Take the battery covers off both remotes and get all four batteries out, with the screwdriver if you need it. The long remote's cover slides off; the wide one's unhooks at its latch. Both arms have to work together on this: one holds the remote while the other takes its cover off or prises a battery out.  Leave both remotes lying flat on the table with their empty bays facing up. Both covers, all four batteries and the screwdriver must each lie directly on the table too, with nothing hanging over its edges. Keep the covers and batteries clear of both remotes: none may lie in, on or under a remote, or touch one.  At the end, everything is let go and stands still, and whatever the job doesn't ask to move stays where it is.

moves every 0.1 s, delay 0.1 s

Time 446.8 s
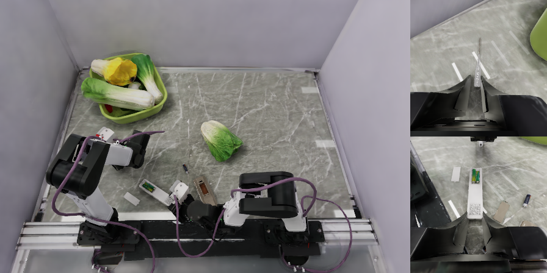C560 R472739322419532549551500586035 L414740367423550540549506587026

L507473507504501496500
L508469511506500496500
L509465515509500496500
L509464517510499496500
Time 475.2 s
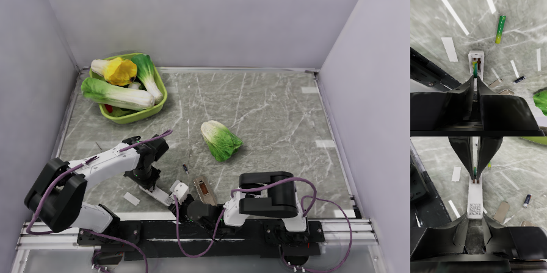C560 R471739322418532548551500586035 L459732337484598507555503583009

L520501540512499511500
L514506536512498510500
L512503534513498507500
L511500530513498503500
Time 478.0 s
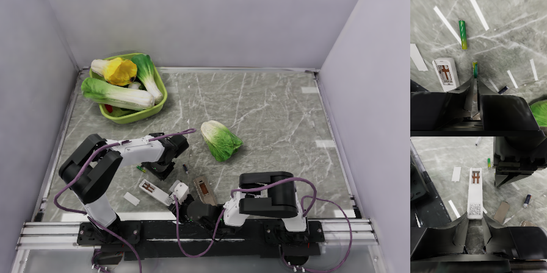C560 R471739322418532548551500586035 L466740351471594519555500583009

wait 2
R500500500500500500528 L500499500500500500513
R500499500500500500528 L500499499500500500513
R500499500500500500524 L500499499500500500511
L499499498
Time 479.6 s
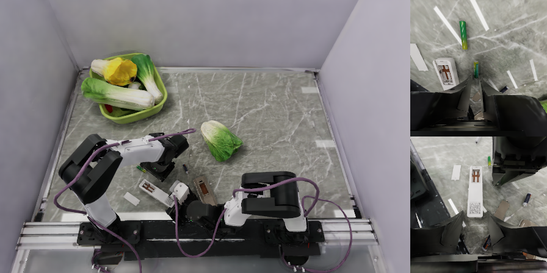C560 R472740322419534548551499586061 L466740350471594519555500584021

R497479501 L502493502
R496475501502500504500 L503491503
R494471501502499505500 L503490503
R493464501502499507500 L504487504
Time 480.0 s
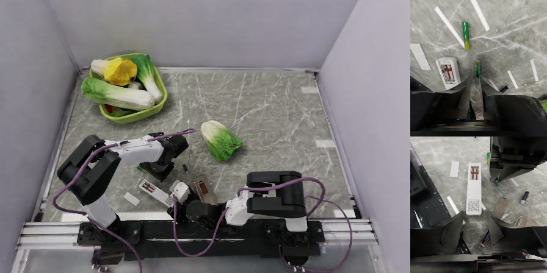C560 R474740322421539548551497586061 L465739349470594518555501584021

R493457502502500508500 L505484505
R491450501502499510500 L506482506
R489445501503499512500 L507480507
R487442502503499513500 L506480506
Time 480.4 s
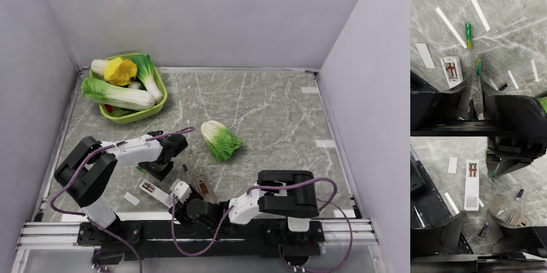C560 R477737321423543548551495586061 L465736349470594518555501584021

R487443501503499513500 L505480506
R492444506503499513500 L505478505
R496443509503499514500 L505476505
R500443513503499515500 L505473505
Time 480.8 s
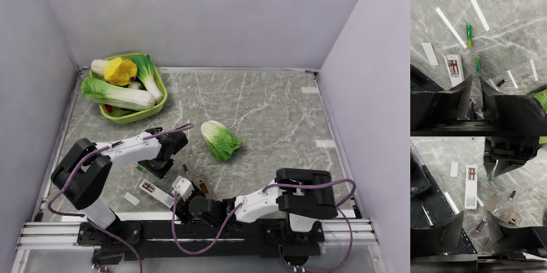C560 R480729322423543548551495586061 L465731350470594519555501584021

R504445515503499514500 L504473505
R512443518503498513525 L504467504
R518437520503497512525 L503461503
R524432523503497512518 L503456503
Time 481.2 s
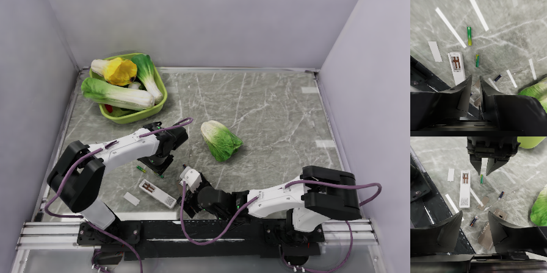C560 R486722326424542549553497585076 L466725350471594519555500584021

R526431523504496511500 L502453502
R528436521504495509500 L500454500499500500540
R529441520504494507500 L499455499499500500540
R516453512505494507500 L499469498499500501540
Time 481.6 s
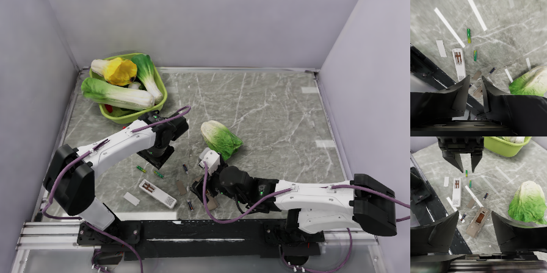C560 R500707335424540551555500583086 L467710352472594521555498584059

R500459505506493508500 L498481498499500501527
R486463500507493510500 L499492498499500501523
R482462501507494511500 L501495500500500500511
R480458504508495513500 L503495503
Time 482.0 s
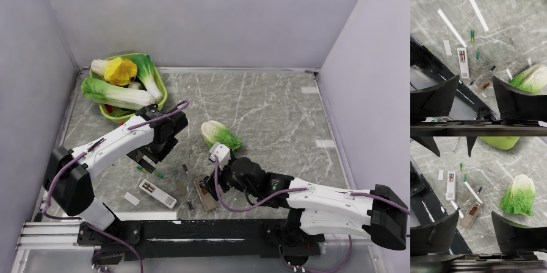C560 R505708336425545549554500584086 L466707350470594519555501584085

R480456505509496514500 L504495504
R480457506509497514500 L504495504
R484464506508498513500 L503497503
R488472505506499511500 L502499502
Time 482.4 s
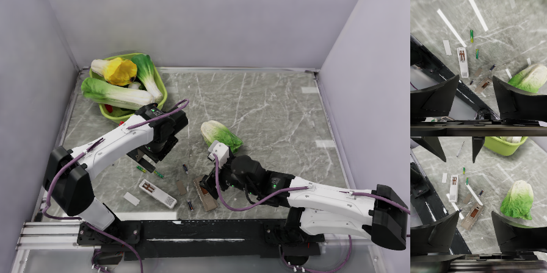C560 R503703336422542548552499586086 L466705351471594520555499583086

R491479503504499509500
R494485503503500507500
R496490502502500505500
R498495502
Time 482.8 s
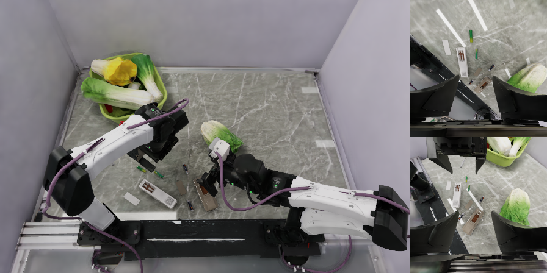C560 R501698337419534548551499586086 L466705351471594520555499584086

hold
R501502500
R501504500
R502504500
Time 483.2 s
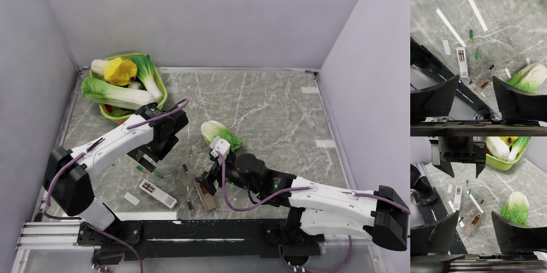C560 R500696337418531548551500586086 L466705351471594520555499584086

R502504500
R501504500
R501504499
R501504499
R501503500
R501503500
R501504500
R501503499
R501503500
R501503500
R501503500
R501502500
R501502500
hold
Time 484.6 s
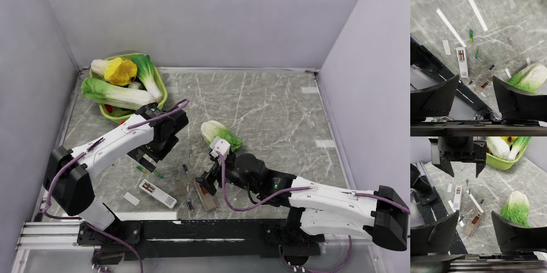C560 R500697337418532548551500586086 L467705351471594520555499584086

hold
hold
hold
hold
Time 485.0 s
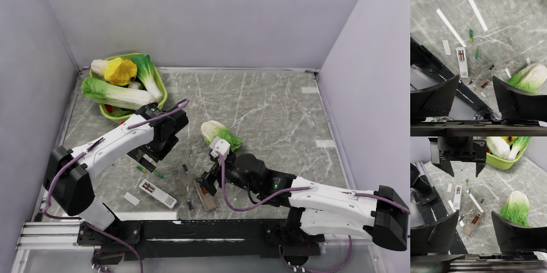C560 R500697337418532548551500586086 L467705351471594520555499584086

done
